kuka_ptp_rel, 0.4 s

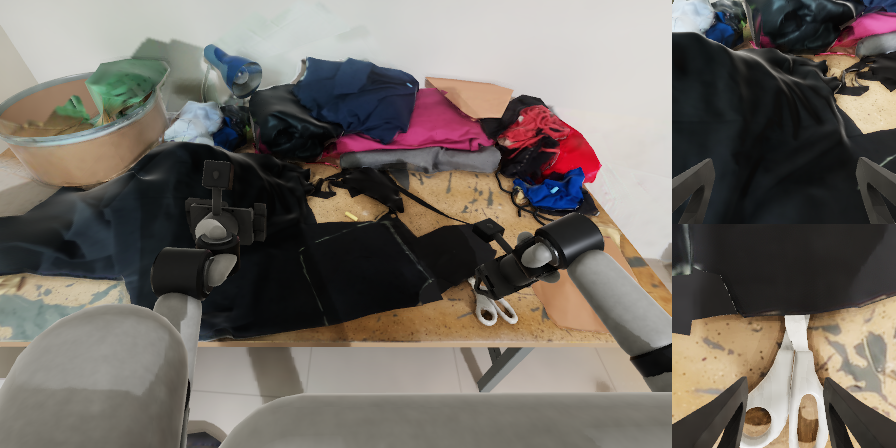R joints 8 42 -3 -128 13 81 -24, 451 -257 51, 29 13 -95, 40 -92 0, 47. L joints 23 21 10 -142 13 48 -3, 536 249 191, 92 -2 -40, -5 -100 -6, 89. Torso joints 704. Base. Camera 67 59 633, 69 0 -72, 0 -100 0

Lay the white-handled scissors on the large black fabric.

R: PTP_REL {A1 -0.64, A2 -0.50, A3 -1.10, A4 2.66, A5 -0.70, A6 -1.58, A7 0.00}
R: GRIP(48.9)
